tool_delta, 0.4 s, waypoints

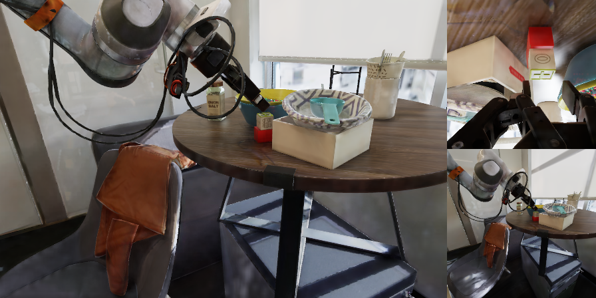R 69 125 562, 67 72 15, -20 -1 98, 42. Camera 209, -2 37 93, 100 5 0

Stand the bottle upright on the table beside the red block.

R495526455492510483499
